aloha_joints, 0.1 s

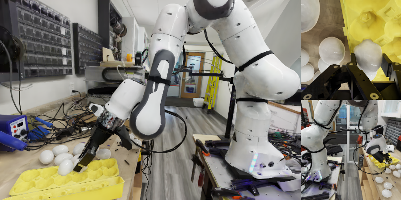R joints -1 32 12 -134 0 200 -11, 619 127 49, 53 17 -83, -30 95 0, 44. Camera 368 566 383, 5 -98 -21, -100 -6 5
[-0.026, 0.566, 0.209, -2.335, 0.005, 3.499, -0.197, 0.50]

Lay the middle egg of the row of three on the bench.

[-0.027, 0.559, 0.211, -2.341, 0.005, 3.500, -0.196, 0.15]
